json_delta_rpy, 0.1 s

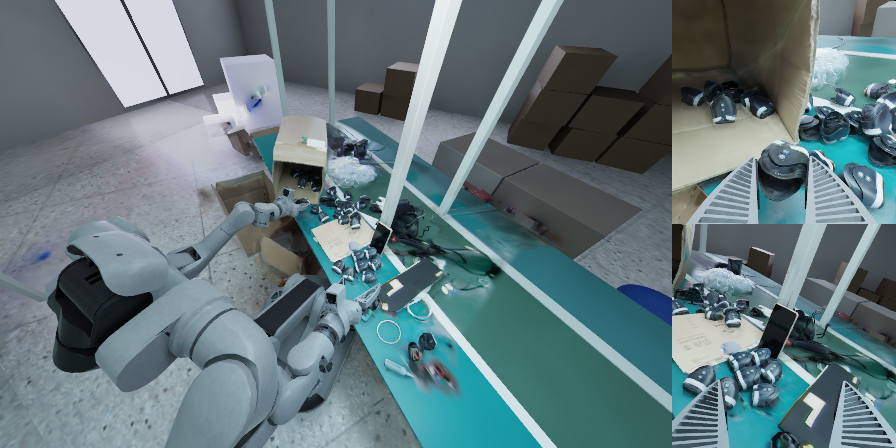R 356 -255 186, 92 1 -40, 14 -94 31, 119. L 667 222 104, 85 10 -52, 6 -99 -10, 52. Camera -2 -358 871, 59 33 -73, 50 -87 1

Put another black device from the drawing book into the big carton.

{"left": {"position": {"x": 0.9, "y": 6.8, "z": 0.2}, "rotation": {"roll": 0.2, "pitch": -0.3, "yaw": 0.9}, "grip": 0.40}}
